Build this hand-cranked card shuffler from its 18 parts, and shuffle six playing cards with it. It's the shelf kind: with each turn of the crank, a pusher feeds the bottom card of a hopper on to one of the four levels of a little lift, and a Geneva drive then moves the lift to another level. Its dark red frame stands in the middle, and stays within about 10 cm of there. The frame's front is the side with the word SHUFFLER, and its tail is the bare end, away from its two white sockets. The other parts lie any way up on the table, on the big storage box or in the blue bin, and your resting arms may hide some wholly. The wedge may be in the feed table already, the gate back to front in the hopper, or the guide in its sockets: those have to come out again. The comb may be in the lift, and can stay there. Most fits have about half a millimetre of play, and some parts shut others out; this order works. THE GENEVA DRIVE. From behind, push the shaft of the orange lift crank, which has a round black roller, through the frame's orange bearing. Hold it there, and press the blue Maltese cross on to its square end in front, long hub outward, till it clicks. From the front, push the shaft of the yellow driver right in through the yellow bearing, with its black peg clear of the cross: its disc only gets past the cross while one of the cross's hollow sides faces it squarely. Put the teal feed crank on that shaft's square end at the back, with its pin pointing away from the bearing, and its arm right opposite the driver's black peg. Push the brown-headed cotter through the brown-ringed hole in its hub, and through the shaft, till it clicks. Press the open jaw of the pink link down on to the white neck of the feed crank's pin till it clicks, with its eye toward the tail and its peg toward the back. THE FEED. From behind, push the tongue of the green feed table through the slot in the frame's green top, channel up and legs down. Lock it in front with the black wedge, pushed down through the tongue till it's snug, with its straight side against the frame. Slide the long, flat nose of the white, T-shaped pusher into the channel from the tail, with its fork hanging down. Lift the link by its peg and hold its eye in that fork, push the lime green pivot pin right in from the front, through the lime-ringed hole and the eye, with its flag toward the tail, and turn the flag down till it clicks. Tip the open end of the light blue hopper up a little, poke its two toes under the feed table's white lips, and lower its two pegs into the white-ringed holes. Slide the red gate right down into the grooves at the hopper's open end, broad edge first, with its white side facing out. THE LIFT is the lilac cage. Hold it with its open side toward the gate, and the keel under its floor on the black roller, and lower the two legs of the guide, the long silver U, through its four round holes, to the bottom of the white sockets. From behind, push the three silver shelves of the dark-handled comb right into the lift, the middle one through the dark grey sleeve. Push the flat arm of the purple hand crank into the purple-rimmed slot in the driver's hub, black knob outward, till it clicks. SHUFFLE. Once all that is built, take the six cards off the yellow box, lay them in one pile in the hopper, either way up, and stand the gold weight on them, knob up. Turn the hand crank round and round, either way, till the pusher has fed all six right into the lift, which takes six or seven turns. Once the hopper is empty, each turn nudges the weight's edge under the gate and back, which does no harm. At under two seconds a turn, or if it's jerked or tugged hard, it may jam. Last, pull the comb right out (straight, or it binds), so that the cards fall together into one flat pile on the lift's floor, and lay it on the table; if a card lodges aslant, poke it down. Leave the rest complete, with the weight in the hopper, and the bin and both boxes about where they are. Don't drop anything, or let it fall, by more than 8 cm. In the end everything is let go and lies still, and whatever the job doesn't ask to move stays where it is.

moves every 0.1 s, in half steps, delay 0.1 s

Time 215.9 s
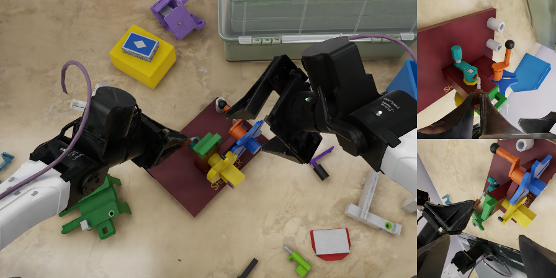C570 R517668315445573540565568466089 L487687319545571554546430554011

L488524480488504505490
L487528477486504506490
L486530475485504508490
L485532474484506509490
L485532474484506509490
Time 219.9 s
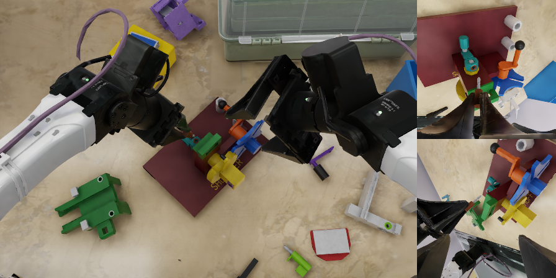C570 R517668315445573540565568466090 L488681320526592528561462570011

L485506474460500542490
L485508474460500540490
L484508471462500541490
L486510475464498538490
L489508478468498535490
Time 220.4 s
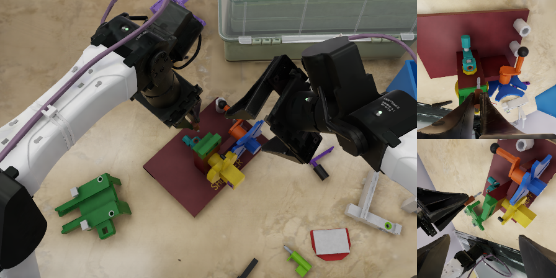C570 R517668315445573540565568466090 L492680324510599512567484573011

L484508475473498529490
L482510474478498524490
L480510474482498522490
L484506478486498518490
L486512479489500517490
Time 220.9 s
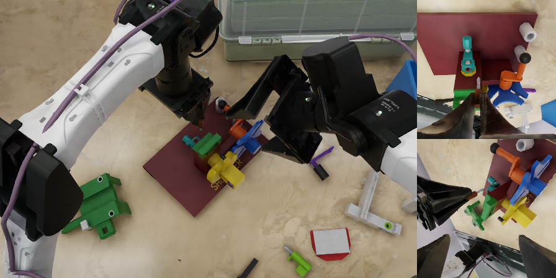C570 R517668315445573540565568466090 L493681326501600503567497574011

L485516476491500513490
L485516476491500513490
L485518476492498511490
L482520474491498513490
L482520474491498513490
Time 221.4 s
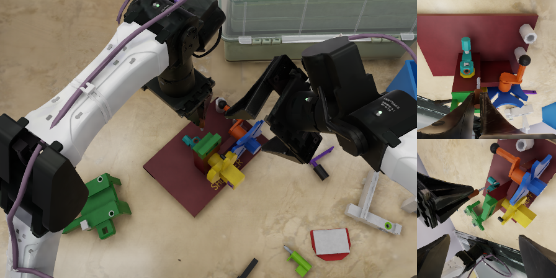C570 R517668315445573540565568466090 L494683326500600502567498574011

L484516478492498511490
L486512479494500511490
L486512479494500511490
L486512479493500510490
L486508479494500511490
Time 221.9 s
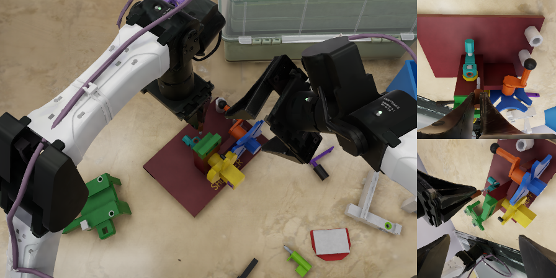C570 R517668315445573540565568466090 L493684325499600501567500574011

L487506482495498509490
L488504484496498507490
L492500489
L494494494
L496492495
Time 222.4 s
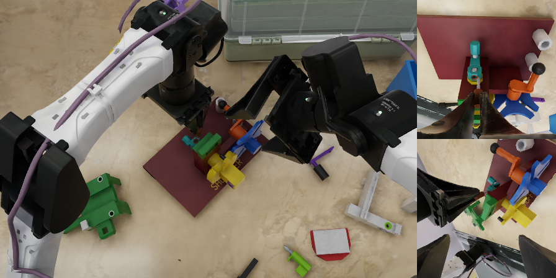C570 R517668315445573540565568466090 L492686323495600500567503574011

L496492495
L496492495
L496492495
L496492495
L497492496
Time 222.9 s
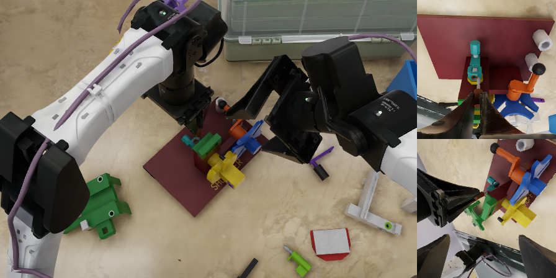C570 R517668315445573540565568466090 L492686323495600499567504574011

L496494498
L498494499
L501496503
L503498504
L505498507
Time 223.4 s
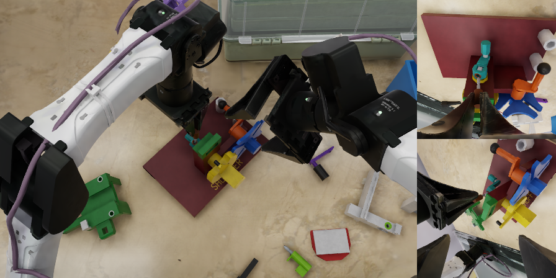C570 R517668315445573540565568466090 L491686322494600498567506574011

L505498507
L505500507
L505500507
L505500507
L504500505
L503500504
L503500504
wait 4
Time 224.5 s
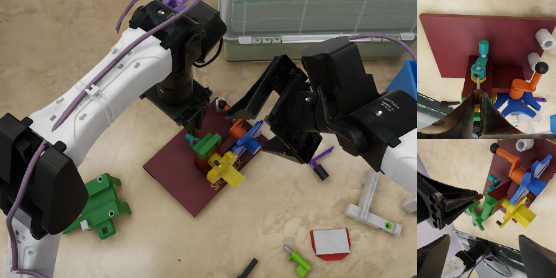C570 R517668315445573540565568466090 L492685322494600499567505574011

hold
L498498499
L499496497
L499490497
L499486497501500498490
L503484504509500487490
L508484511518500478490
L504488509522498471490
L505490512525498470490
L501498512523498469490
L499504511522498471490
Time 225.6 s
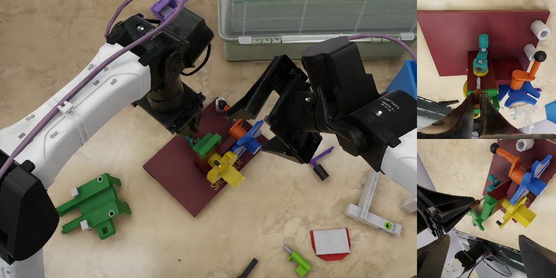C570 R517668315445573540565568466090 L490683320505600508566491574011

L500506509518500475490
L502506510515500481490
L505504512511500483490
L503508511507500488490
L503510511505500491490
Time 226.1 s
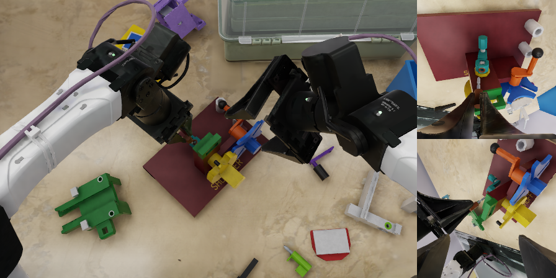C570 R517668315445573540565568466090 L488684319514598517564478574011

L505512512503500495490
L506512510
L506512510
L505514507
L503514506
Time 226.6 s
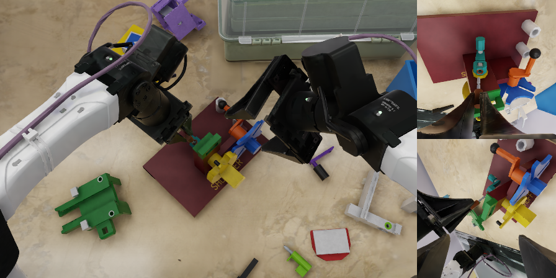C570 R517668315445573540565568466090 L488684319516597519563475574011

L503516506
L503514506
L503514506
L503514504
L503514504
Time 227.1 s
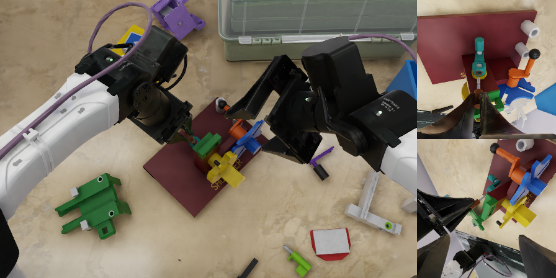C570 R517668315445573540565568466090 L489685320516597519563475573011

L503512504
L502510505
L501508503
L499510502
L500510500
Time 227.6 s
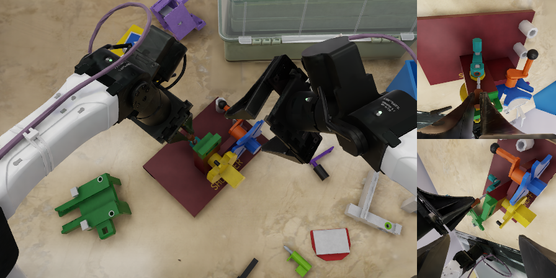C570 R517668315445573540565568466090 L489685320518596520563474573011

L500510500
L498508499
hold
hold
hold
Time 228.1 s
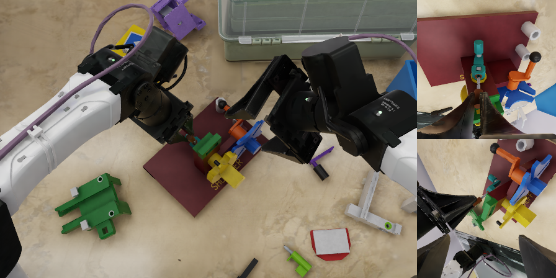C570 R517668315445573540565568466090 L489686320517597518563475573011

L500500500
hold
L502502501
hold
L502504501
L502506501
L502508501
L502508501
L502508501
L504506502
L502506501
L502504501
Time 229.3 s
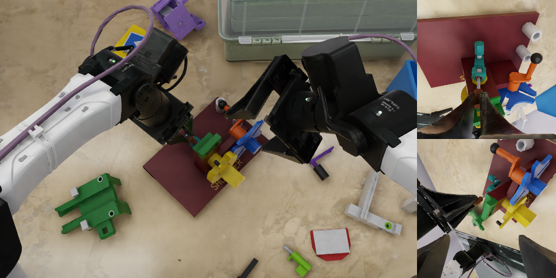C570 R517668315445573540565568466090 L489687320517597518563475573011

L502504501
hold
hold
hold
hold
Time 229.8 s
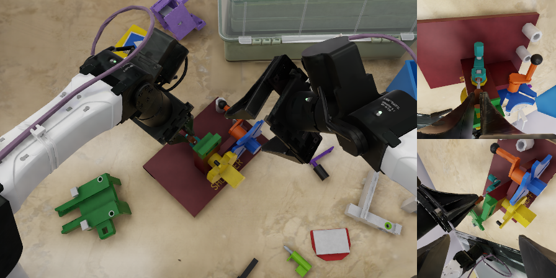C570 R517668315445573540565568466090 L489688320517597518563475574011

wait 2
L500502500
L502504501
L502506501502500501490
L504508502
L504510502501498503490
L505512503
L504516505
L504512502
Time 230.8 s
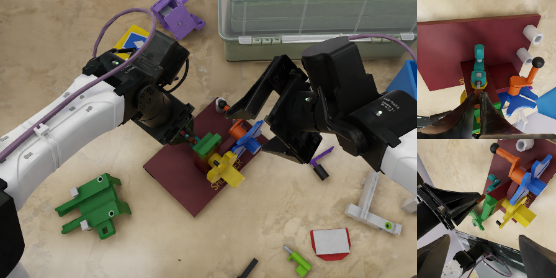C570 R517668315445573540565568466090 L489689321517597518563475574011

L503516504
L504520505
L504522505
L504522505
L503516504
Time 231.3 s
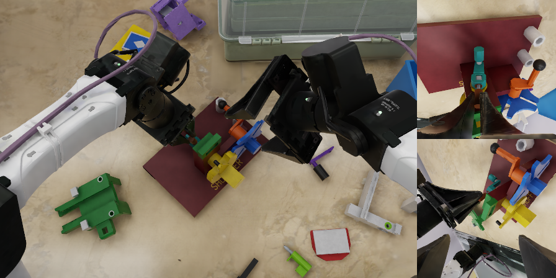C570 R517668315445573540565568466090 L490691321517597518563475574011

L504512502
L502508501
L502508501
L502508501
L502508501
L502508501
L502506501
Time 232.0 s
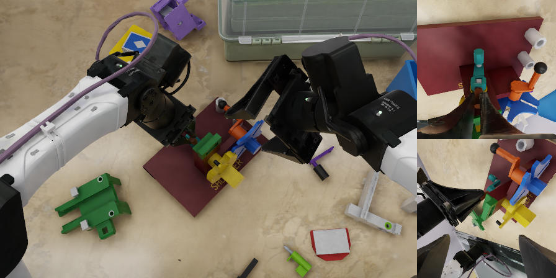C570 R517668315445573540565568466090 L490692321517597518563475574011

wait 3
R500498509506498497500 L500498500
R501496519512496495500 L500494500500500500490
R506486553533492486500 L500490500
R509476586553488476500 L501488498501500498490
R517454638582484462500 L501484498
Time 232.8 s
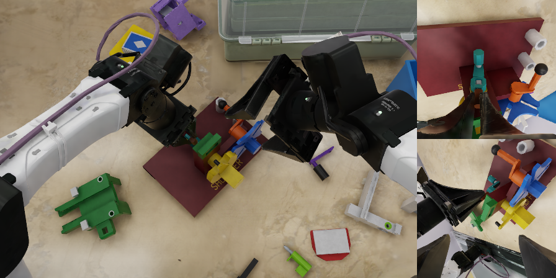C570 R517667316446573542567568470090 L490693321517597518562475574011

R525436674602482450500 L501482498
R536424692606486441500 L500490500
R545416692606490437500 L500498500
R552410687600498431460
R558406680597504429460
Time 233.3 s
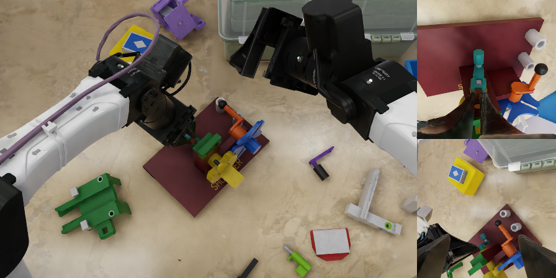C570 R522659344458556571585552510084 L490693321517597518562475574011

R558412672588510433467 L498494499500500500520
R559418665579514438493 L494490499500500500520
R550446640560516451500 L484470500500500500518
R539466618545514463500 L473450499
R525482581529510475500 L472444501
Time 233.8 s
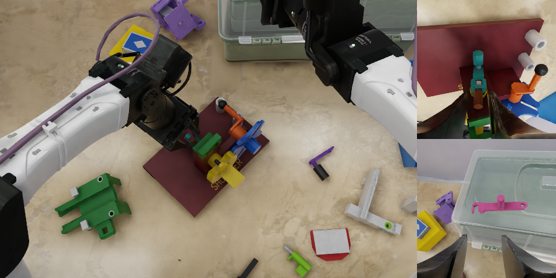C570 R530650372476533591597513521045 L490693321516597518562476574029

R516484556522508484500 L475436505
R511478535516506491500 L480438508
R507474524514504496500 L485446503505502496500
R505474521513504498500 L489454499505502496500
R506478519510504498500 L489456499505502496500
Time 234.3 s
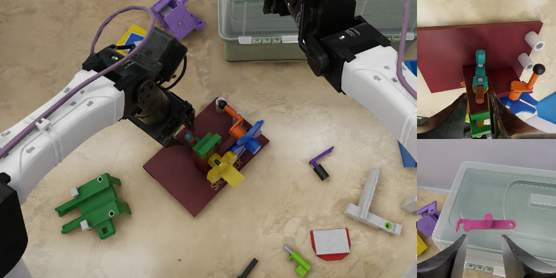C570 R532651379480529594598504520045 L488690322515597517562478575029

R504480518510504498500 L491456500505502496500
R505482516510504498500 L491456500505502496500
R504484514508504498500 L493458501505502496500
R504490509 L496468503505502496500
R502496505 L500484500
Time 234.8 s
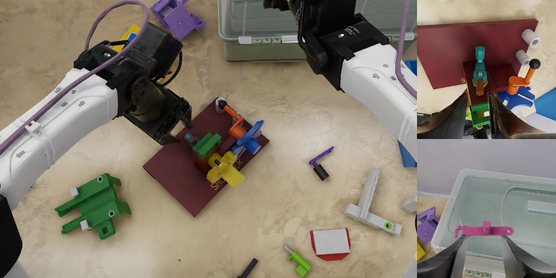C570 R532649381481525595598502519045 L487686322516597519562475574029

hold
L502508496
L503508499
L502508501
L502508501
L502508501
L502506501
L502506501
L502506501
L502506501
L502506501
L502506501
L502506501
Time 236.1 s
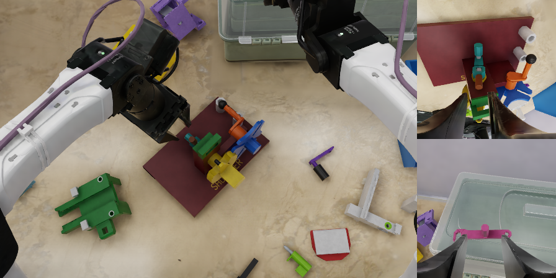C570 R533648381482524595598502518045 L486684322517597519563475574029

L502502501
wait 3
R496512503495498502500
R493520505492496502500
R492524514492496502500
R493522517494496503500
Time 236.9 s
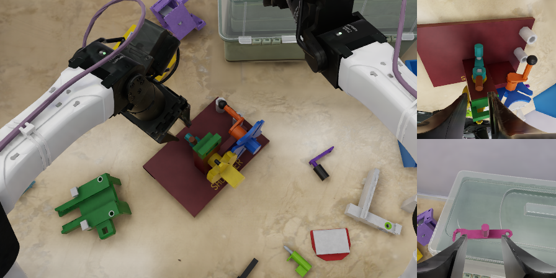C570 R532650382482525595598501518045 L486684322516597519563475574029

R496516516
R497510514
R496504512
R499496515503500504500
R500490518505502503500
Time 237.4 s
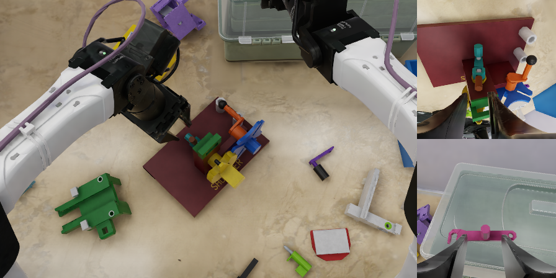C570 R532655384481529594598501519045 L486684322516597519563475574029

R501486519507502504500
R501484514507502504500
R502482510507502504500
R502480508507500504500
R501478507507500504500
